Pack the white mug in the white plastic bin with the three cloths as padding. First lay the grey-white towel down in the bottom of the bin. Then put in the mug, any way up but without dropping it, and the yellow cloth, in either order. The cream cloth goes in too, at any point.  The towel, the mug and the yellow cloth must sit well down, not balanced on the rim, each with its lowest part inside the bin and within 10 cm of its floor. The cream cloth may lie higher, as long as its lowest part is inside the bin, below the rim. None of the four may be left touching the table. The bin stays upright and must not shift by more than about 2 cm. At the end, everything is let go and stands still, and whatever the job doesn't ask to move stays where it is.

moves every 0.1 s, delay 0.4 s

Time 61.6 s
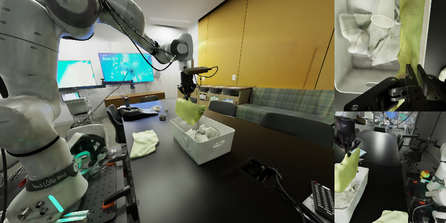C517 R533532423506600503408507461009e433447350

hold
hold
hold
hold
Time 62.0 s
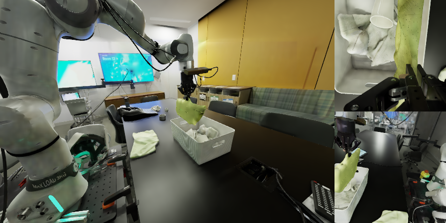C517 R533533422506600503408506461009e433447350

hold
hold
hold
hold
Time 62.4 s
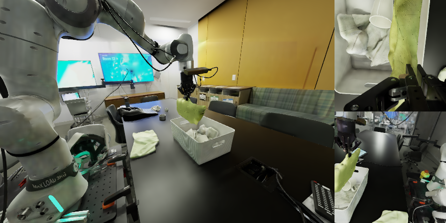C517 R533533422505600503408506461009e433447350

hold
hold
hold
hold
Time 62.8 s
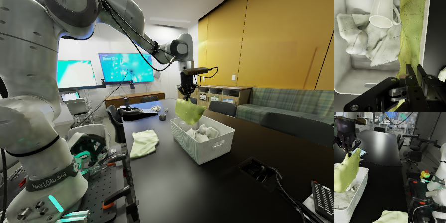C517 R533533422505600503408506461009e433447350

hold
hold
hold
hold
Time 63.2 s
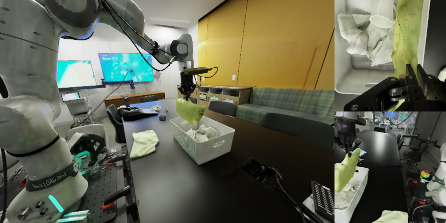C517 R533533422506600503408506461009e433447350

hold
hold
hold
hold
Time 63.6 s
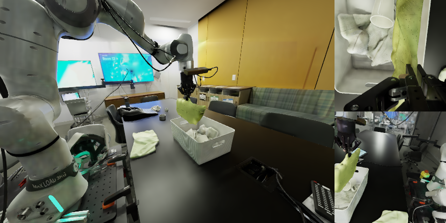C517 R533533422506600503408507461009e433447350

hold
hold
hold
hold
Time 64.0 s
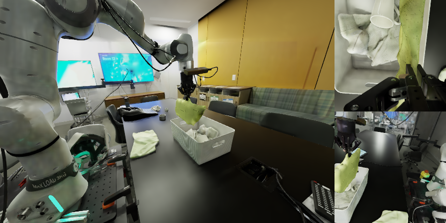C517 R533533422506600503408507461009e433447350

hold
hold
hold
hold
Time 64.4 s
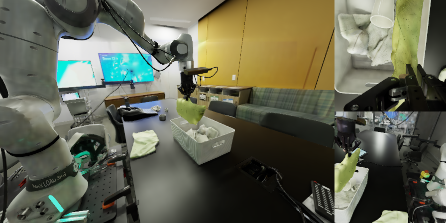C517 R533533422506600503408507461009e433447350

hold
hold
hold
hold
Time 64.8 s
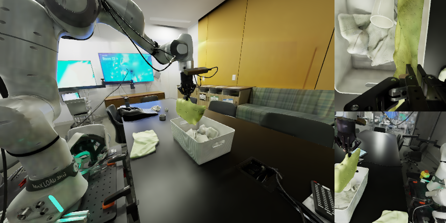C517 R533533422506600503408507461009e433447350

hold
hold
hold
hold
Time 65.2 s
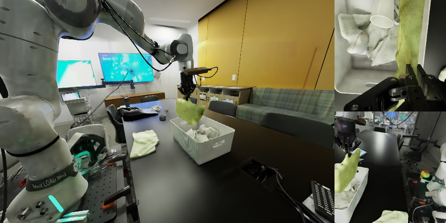C517 R533533423506600503408507461009e433447350

hold
hold
hold
hold
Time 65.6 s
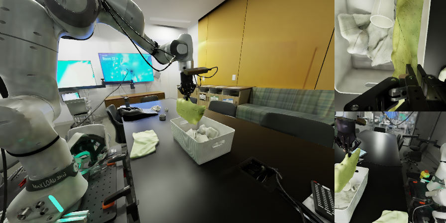C517 R533533423506600503408507461009e433447350

hold
hold
hold
hold
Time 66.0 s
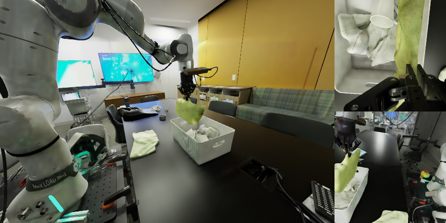C517 R533533423506600503408507461009e433447350

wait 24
R500510500
R500520500499500500491
R500540500499500501491
R500556499498501502491
R500573499498501503491
R501583498498500503491
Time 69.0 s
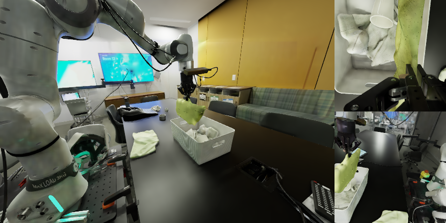C517 R533534423506600503408507461009e433448350

R500583498498500503491
R500579498498500502491
R497566497
R495555497
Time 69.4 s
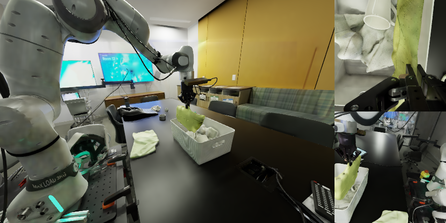C517 R532550423503600502408504461009e437451353

R493540496
R492529496
R494515496500500499514
R497506496500500499514
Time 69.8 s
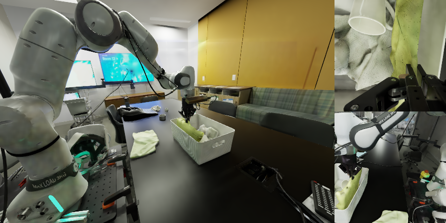C517 R532574422500600500408500461009e444458357

R499501497499500499514
R499499497499500499506
R499499498
R499499498
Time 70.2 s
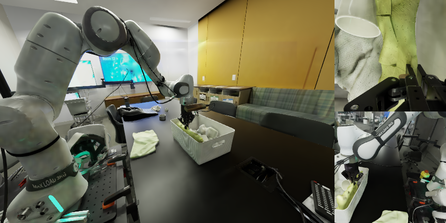C517 R530584422500600500408500461013e447460358

R499499498
R499499498
R498499498
R498498499
